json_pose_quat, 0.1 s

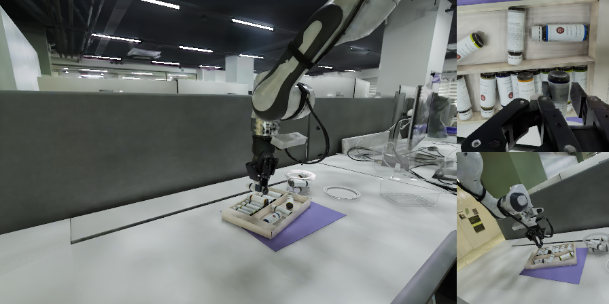R 639 47 103, 1 1 -100, -15 99 1, 22. Camera 149 525 361, 80 -57 -21, -58 -81 -1
{"arm": {"position": [0.639, 0.047, 0.103], "rotation": [0.008, -0.073, 0.997, 0.007], "gripper": 0.022}}

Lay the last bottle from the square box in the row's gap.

{"arm": {"position": [0.657, 0.064, 0.085], "rotation": [-0.001, -0.121, 0.993, 0.002], "gripper": 0.000}}
